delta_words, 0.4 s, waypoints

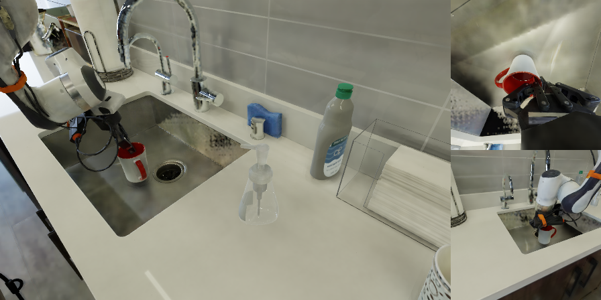R -337 533 711, 25 96 10, -42 2 91, 8. Camera 463, -3 61 79, 100 4 0

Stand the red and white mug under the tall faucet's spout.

R right 7 down 22 away 20 tipaway 1 cw 2 close 8
